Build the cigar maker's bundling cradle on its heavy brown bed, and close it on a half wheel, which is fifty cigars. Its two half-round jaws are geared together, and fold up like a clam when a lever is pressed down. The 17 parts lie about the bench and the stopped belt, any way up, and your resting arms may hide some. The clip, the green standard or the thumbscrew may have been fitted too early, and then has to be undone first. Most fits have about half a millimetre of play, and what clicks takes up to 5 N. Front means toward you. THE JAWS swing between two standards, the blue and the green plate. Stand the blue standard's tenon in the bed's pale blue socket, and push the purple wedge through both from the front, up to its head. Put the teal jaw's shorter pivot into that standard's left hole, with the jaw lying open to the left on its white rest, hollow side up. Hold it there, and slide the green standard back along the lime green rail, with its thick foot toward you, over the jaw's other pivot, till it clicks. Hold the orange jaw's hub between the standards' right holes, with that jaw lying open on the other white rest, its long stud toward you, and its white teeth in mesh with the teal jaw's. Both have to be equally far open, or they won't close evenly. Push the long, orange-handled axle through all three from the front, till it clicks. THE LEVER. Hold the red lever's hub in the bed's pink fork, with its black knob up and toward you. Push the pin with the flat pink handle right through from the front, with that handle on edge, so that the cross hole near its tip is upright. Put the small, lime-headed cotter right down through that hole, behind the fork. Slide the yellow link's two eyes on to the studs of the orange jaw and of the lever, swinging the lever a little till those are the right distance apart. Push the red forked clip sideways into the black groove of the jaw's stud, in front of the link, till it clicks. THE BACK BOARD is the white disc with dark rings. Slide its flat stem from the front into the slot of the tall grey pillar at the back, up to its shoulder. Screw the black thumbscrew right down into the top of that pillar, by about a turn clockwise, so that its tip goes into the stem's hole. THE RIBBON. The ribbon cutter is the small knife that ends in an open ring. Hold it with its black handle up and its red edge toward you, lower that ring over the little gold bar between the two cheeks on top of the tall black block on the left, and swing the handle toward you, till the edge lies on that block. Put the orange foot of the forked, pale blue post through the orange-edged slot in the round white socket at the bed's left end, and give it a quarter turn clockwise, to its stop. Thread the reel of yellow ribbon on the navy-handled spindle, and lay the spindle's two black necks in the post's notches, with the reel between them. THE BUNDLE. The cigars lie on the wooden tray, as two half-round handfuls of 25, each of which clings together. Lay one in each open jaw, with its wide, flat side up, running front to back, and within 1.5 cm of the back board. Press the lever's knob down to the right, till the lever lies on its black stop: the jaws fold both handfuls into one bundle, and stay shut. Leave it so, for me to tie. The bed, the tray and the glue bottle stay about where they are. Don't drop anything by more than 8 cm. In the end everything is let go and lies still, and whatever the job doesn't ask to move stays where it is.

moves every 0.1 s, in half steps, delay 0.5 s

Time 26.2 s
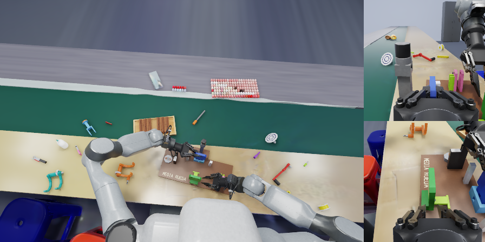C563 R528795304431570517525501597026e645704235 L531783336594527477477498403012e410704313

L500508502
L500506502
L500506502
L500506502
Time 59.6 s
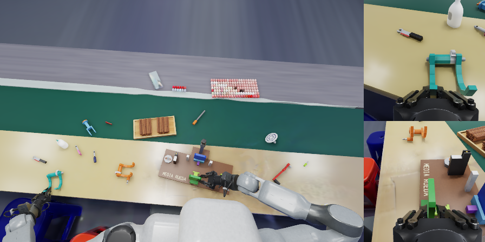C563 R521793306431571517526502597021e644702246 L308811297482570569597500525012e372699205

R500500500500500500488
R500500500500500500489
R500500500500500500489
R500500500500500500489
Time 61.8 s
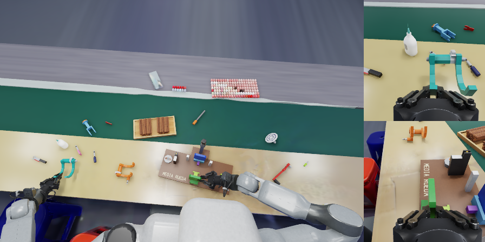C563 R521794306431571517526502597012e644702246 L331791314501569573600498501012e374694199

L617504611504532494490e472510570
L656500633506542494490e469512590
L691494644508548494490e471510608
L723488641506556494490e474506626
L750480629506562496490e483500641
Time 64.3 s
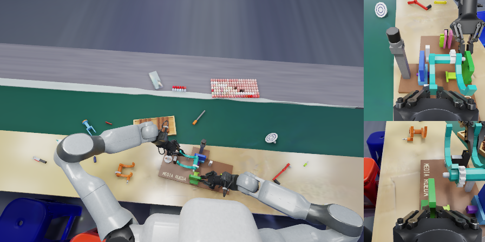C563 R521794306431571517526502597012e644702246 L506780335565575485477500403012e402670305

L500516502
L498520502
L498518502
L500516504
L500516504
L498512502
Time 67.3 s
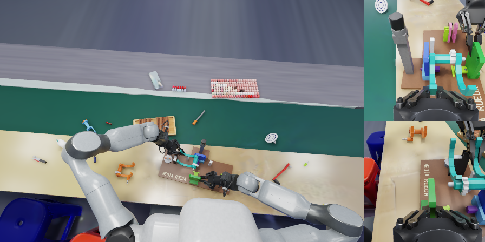C563 R521794306431571517526502597012e644702246 L506788339565574485477501403012e406675309

R502498504
R502498506
R502500508
R502500508
R503498510
R505498512
R505500514
R505500514
R505498514
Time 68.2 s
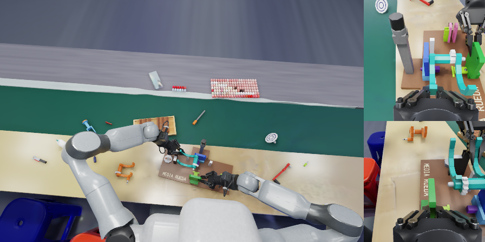C563 R521794306431571516525502597012e644702246 L506788339566574485477501403012e406675309

R505500514
R505500514
R505500514
R505500514
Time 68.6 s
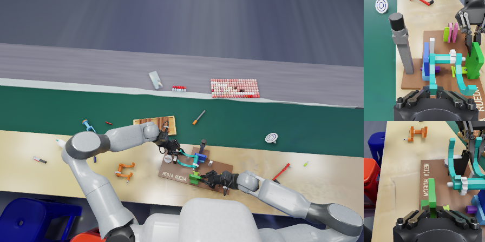C563 R521794307431571516525503597012e644702246 L506788339566574485477501403012e406675309

R505500514
R505500514
R505500514
R505500514
R505500514
R505500514
R505500514
R505500514
R505500514
R504498508
R504498504
R502498500
R502498494
R502498496
hold
R502500504
R502500506
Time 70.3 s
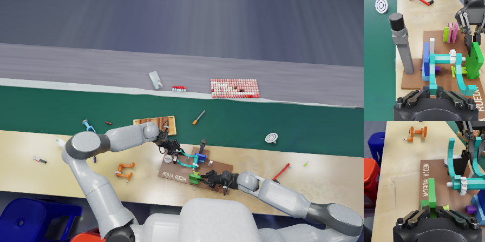C563 R521793307431571516525503597012e644702246 L506788339566574485477501403012e406675309

R502500506
R502498506
R503498512
R503498516
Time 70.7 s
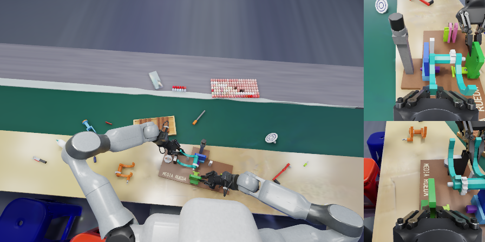C563 R521793306431571517526503597012e644702246 L506788339566574485477501403012e406675309

R505498518
R505498514
R502498508
R502498506
R502498506
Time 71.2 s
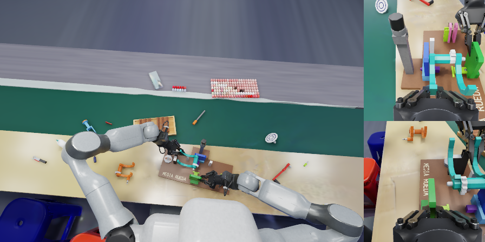C563 R521794307431571516525503597012e644702246 L506788339566574485477501403012e406675309

R502498506
R502498506
R502498504
R502498504
R502500504
R500500504
R500500504
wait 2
R502500508
R503500512
R503500512
R501500512
R501500512
R500500508
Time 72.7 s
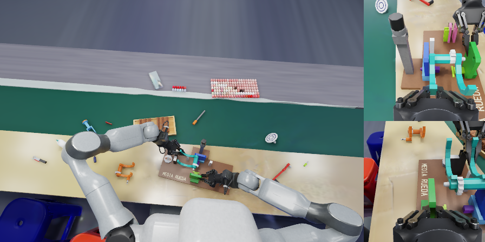C563 R522793309431571516525502597012e644702247 L506788339566574485477501403012e406675309

R498500504500498500490
R498500504
R500500504
R500500504
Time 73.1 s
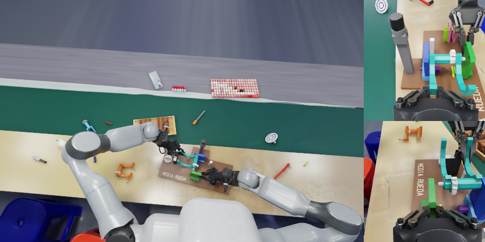C563 R523793312431571517526502597012e644702248 L506788339566574485477501403012e406675309

hold
hold
hold
hold
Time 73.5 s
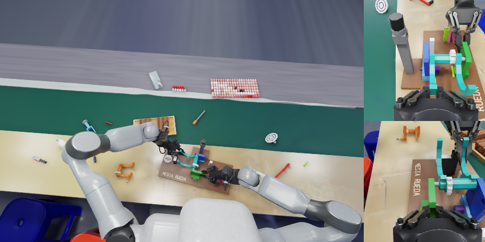C563 R523793314432571517526501597012e643702249 L506788339566574485477501403012e406675309

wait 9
L500500500500500498516
L500500500500500498516
L500500500498500500514
L500498500500500500505
hold
hold
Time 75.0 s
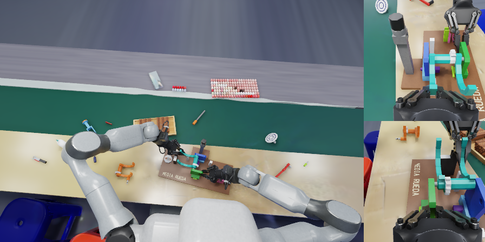C563 R523794314432571517525501597012e643702249 L506788339566574485477501403012e406675309

hold
hold
hold
hold
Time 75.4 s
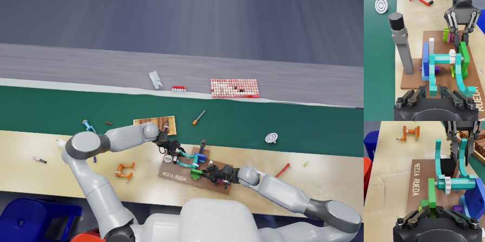C563 R523794314432571517525501597012e643702249 L506788339566574485477501403027e405675309

hold
L496494502
L490490503
R500500500500500498490 L488488503
L492492500
R500498502 L492494500
L490494501
R500500504 L490492503
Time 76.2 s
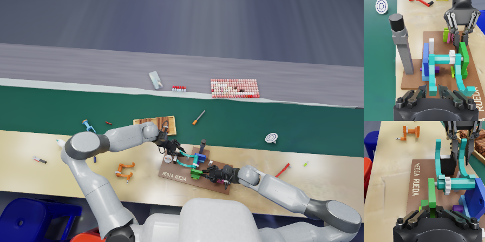C563 R523794314432571517525501597012e643702249 L506787339566574485477501403027e405675308

R500500504 L492492500
R500500506 L492494500
R502500504 L494498500
R502500504 L494498500
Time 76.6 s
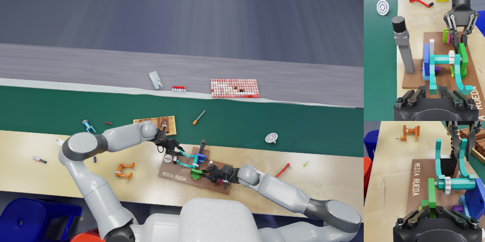C563 R523793314432571517525501597012e643702249 L504785339566573485477501403027e404674307

R502500504 L494494500
R502500504 L492494502
R500500504 L492494500
R500500504 L492494500
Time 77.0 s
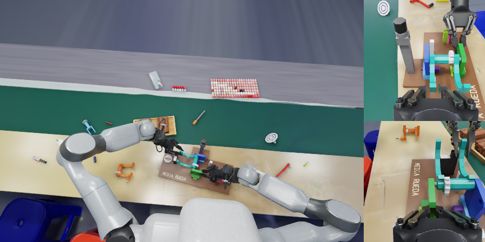C563 R523793315432571517525501597012e643702250 L503783340566573485477501403027e403673306

L492494500
R502500506 L494498500
R502500508
R502500508
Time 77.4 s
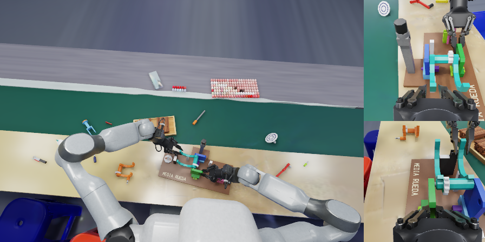C563 R523793315432571517525501597012e643702250 L502782340566573485477501403027e402672305

R502498506
R502498506
R502498506
R502500506
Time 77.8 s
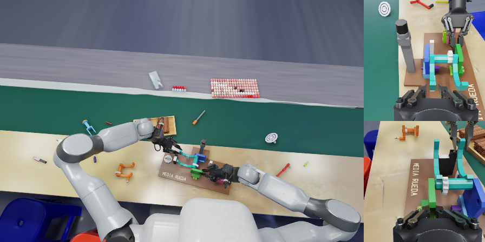C563 R524794315432571517525502597012e643702250 L501781340566573485477501403027e401672305

R502500506
R500500506
R500500506
R502500506
R502498504
R502500504
R502500504
R500498504
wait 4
R500500502502500500516
R500500502502500500516
R500500500500500500513
R500502492
R499504490
R499504490
R499504490
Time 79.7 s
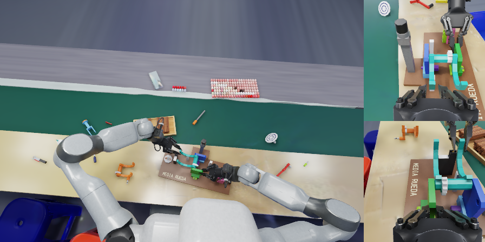C563 R524793316432571517526501597018e643702250 L500781340566574485477501403027e401672305

R500504492
R498502494
R498502494
R498502496
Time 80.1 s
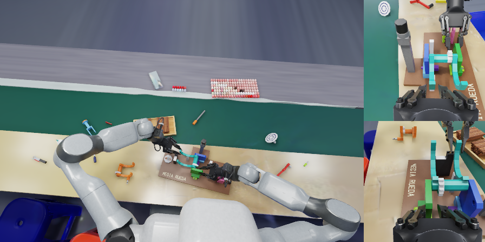C563 R524793317432571518526501597026e643702250 L500781340566574485477501403027e401672305

R498502496
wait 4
L482500507498496504500e496494494
L429498526499486512500e479480477
L361490549497474520500e457462451
L301480556493460524500e439454426
L268470546491450523500e430454404
L261466519487444519500e425464388
L277468488481442511500e429482384
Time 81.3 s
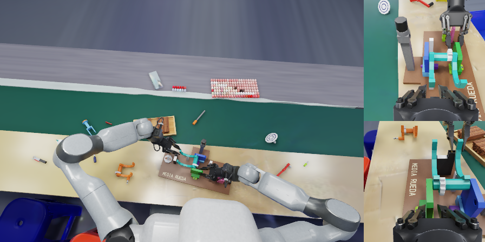C563 R524793317432571517525501597026e643702250 L497781341565575486479500402027e400670303

L313474463478446501500e435500388
L355484451480450495500e446516397
L399492448481458489500e457524415
L439496456483470487500e468526438
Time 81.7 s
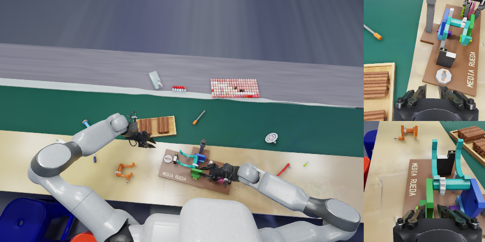C563 R524793317432571517525501597026e643702250 L457777350554584498508492401027e388663288

L468500474490482493500e482518465
L490498493498494496500e493506486
hold
hold
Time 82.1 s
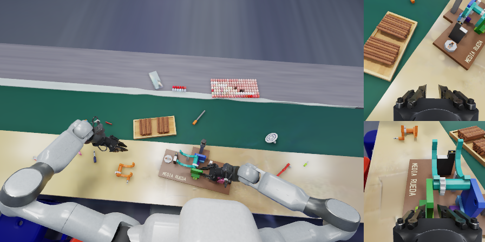C563 R524793317432571517525501597026e643702250 L422773342553585504543477412027e376663267

hold
hold
R520480497e507490476
R551448489e516472431
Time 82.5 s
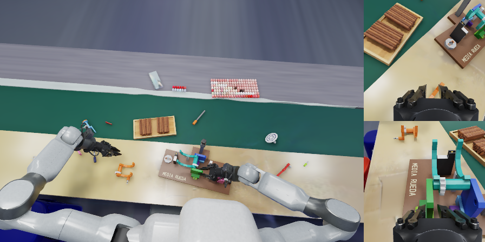C563 R524793317432571517525501597026e643702250 L416773337557582505550470419027e372666259

R564436492e517468415
R544460505506504498500e511480445
R519486509
R506498506
R504500504
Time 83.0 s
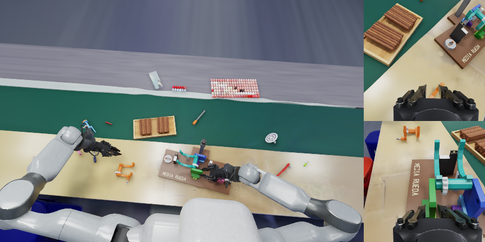C563 R525791314431571515524503597026e643701248 L416773337557582505550470419027e372666259

R504500504
R504500504
R504500504
hold
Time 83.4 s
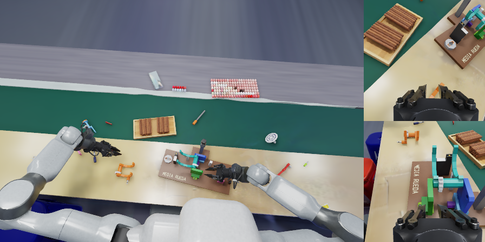C563 R531784314432571517525502597026e645698239 L416773337557582505550470419027e372666259

hold
R491482511e498500508
R464434532500502502500e496498530
R425374545500500506500e491494557
R406342536502496506500e486488571
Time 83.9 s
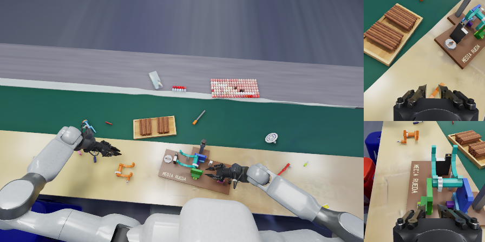C563 R532784314432571517525501597026e645698239 L416773337557582505550470419027e372666259

R411350512504492504500e486482567
R438396496504490502500e489484549
R468450496504494502500e493492524
R488484499
R494496496
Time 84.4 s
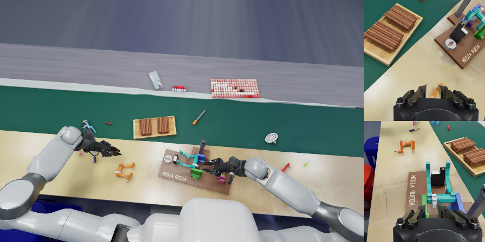C563 R525770319432572517528504596026e644697245 L416773337557582505550470419027e372666259

R496496496
R496498496
R496498498
hold
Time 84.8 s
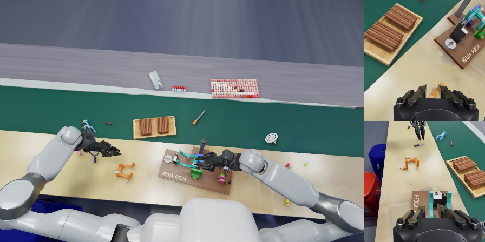C563 R515754320431571516524502597026e643695253 L416773337557582505550470419027e372666259

hold
hold
hold
R494502502e497500510
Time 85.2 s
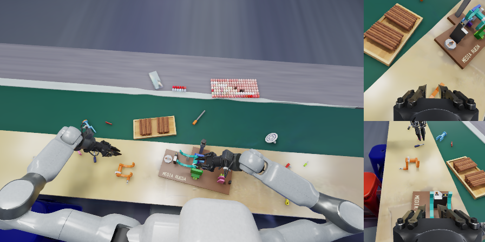C563 R515754320431570516524502597026e643695253 L416773337557582505550470419027e372666259

R481510513498498500500e490502533
R462524526496496502500e478506563
R438540538494494502500e464512590
R416554539492492502500e447518613
R392564541492490502500e428526629
R372576536492490502500e408532634
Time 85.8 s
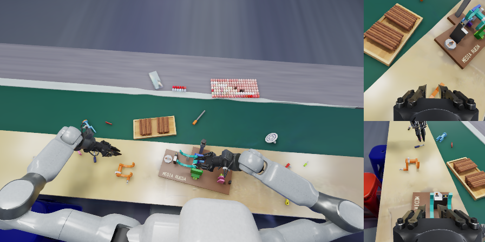C563 R514753320430570516524502597026e642695255 L416773337557582505550470419027e372666259

R353582525492490502500e390540631
R342586510492490502500e375546622
R333586496492490502500e362550607
R333582482494490502500e357550591
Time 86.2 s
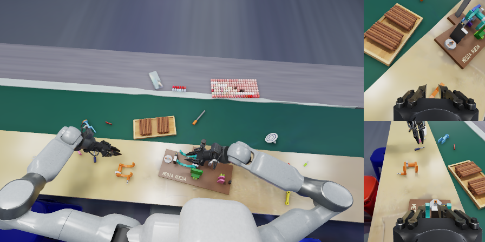C563 R501760329428569512521505598026e634698272 L416773337557582505550470419027e372666259

R338572472496490502500e360546571
R354560465496492502500e371542552
R376548466498494502500e388534535
R406536468e413526521
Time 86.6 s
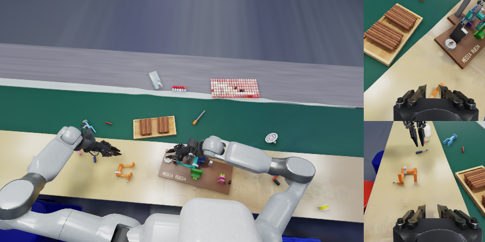C563 R473775335426567506516509598026e614705295 L416773337557582505550470419027e372666259

R442524476e447516511
R475512488e476508503
R496506498
R502506504
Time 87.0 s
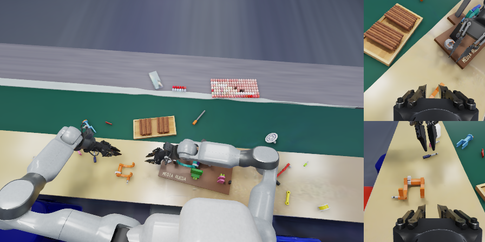C563 R444787332424566501511512599026e589713308 L416773337557582505550470419027e372666259

R502506502
R502504502
R502504500
hold
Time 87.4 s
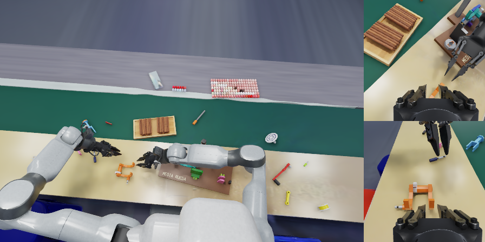C563 R433790328424565500510512599026e579716311 L416773337557582505550470419027e372666259

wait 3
R488512499
R476522499
R472524498
R480516499
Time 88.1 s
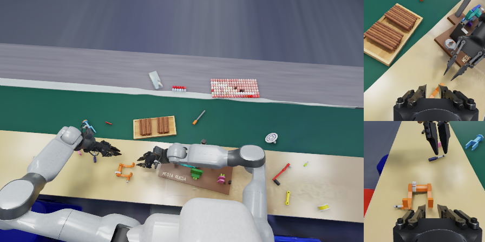C563 R433791328424565500510512599026e579716311 L416773337557582505550470419027e372666259

R484512501
R486512501
R490508501
R496502500e494492504
Re498490504
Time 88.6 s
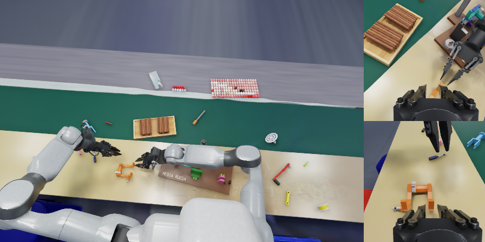C563 R430794328424566499510512599026e575718311 L416773337557582505550470419027e372666259

hold
R498496502
hold
hold
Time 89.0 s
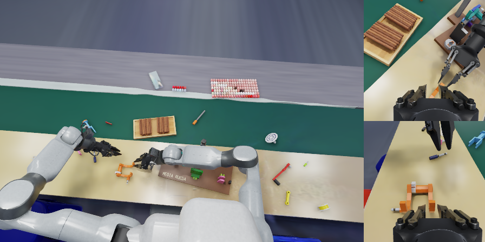C563 R428796328424566499510512599026e573719311 L416773337557582505550470419027e372666259

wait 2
R500500500498498502473
R500500500498498502473
R502504504500500500483
R502504502502500498489
R502504500500500498489
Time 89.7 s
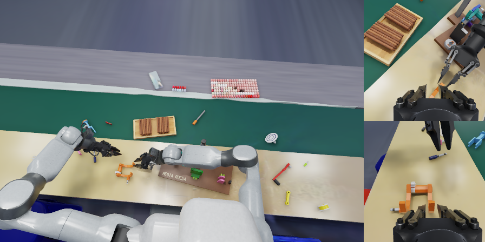C563 R428796328425566500510512599026e572718312 L416773337557582505550470419027e372666259

R502502500500500500489
hold
hold
hold
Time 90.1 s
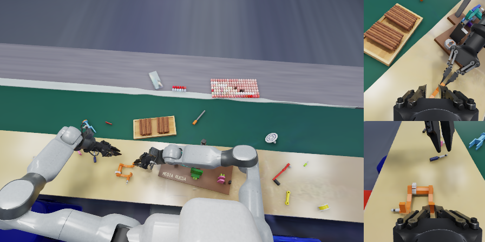C563 R427796328424565499509513599012e572718312 L416773337557582505550470419027e372666259

hold
L497498510500498502500e502494506
L490494541504494508500e511484519
L487488583511488515500e524470539
L489480621517484521500e538460560
L501476650520484525500e553458581
L527476673522484527500e568464600
L566482688524484525500e583476617
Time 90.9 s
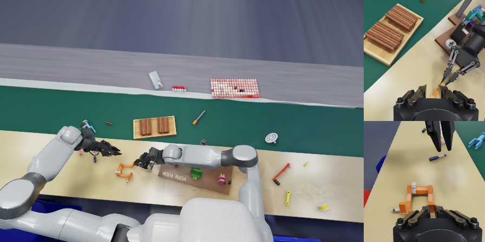C563 R427796328424565499509512599012e572718312 L416773339556583506552471420027e373665261

L612498685523488521500e598494626
L657520671521490515500e612518631
L699544642517492509500e622540629
L731570602510492503500e630562618
